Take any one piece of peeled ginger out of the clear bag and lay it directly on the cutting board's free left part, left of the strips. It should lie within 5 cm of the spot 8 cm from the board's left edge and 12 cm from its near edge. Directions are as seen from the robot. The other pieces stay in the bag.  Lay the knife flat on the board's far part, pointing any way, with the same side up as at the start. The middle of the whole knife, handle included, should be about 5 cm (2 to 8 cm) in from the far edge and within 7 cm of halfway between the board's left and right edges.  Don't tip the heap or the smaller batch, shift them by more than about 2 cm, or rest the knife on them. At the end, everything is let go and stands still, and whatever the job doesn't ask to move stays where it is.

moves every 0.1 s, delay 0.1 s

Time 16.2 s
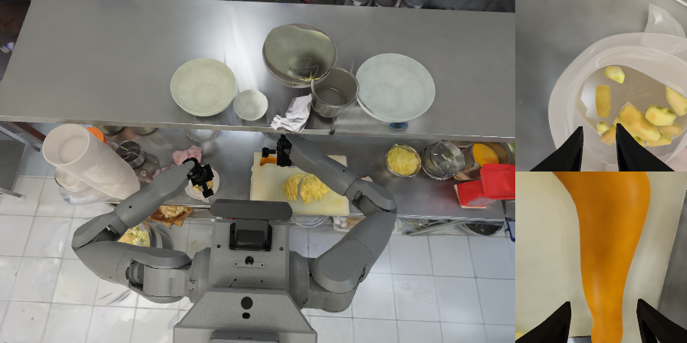C571 R530842379498600498505502600052e610770306 L442838353514599507409515461027e358772272

R520447507e521481497 L501511499
R536462507 L501511499
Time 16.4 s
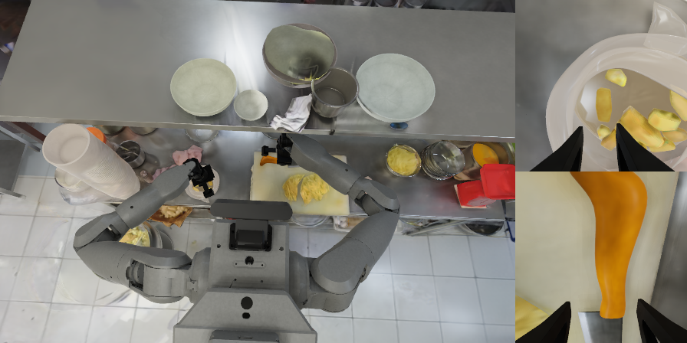C571 R531832379497600498505502600052e612767306 L442840353514599507409515461027e359773272

R545478503 L501510499
R544490499 L500508499
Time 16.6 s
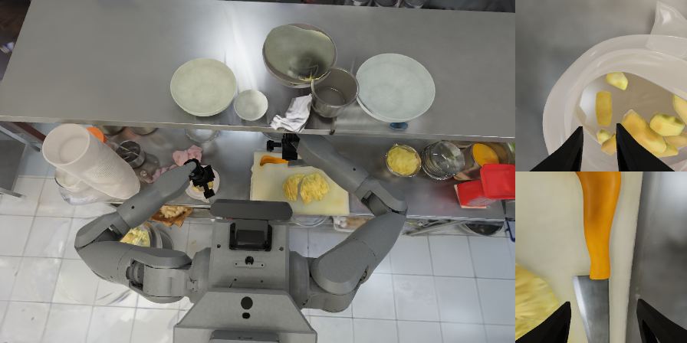C571 R537824381498600501505499600052e617763305 L443841353514599507409515461027e359774272

R538492497 L500507499
R521495498 L500505499
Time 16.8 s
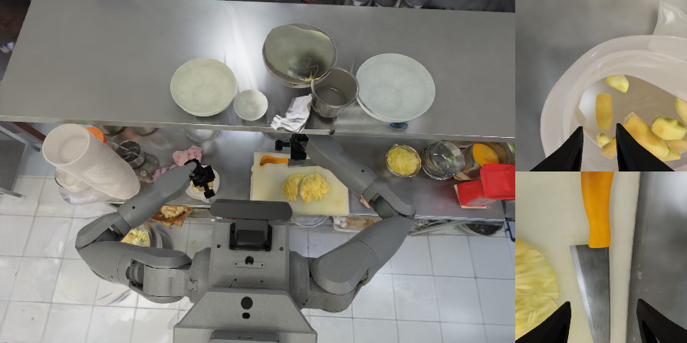C571 R546824381499600500506500600052e621761302 L443842353514599507409515461027e360774272

R507496499 L500504498
L499502498
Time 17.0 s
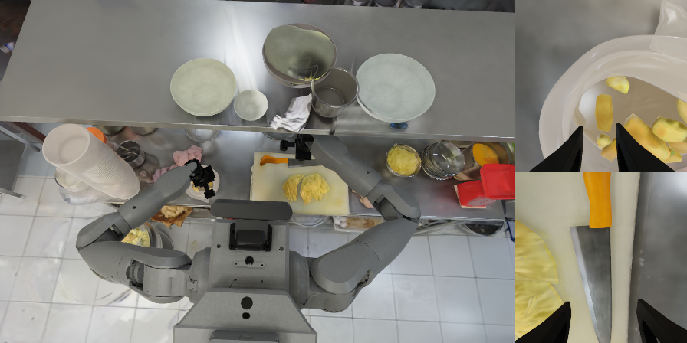C571 R550823381499600500507500600052e624760300 L443843353514599507409515461027e360775272

L499502498
L499502499
hold
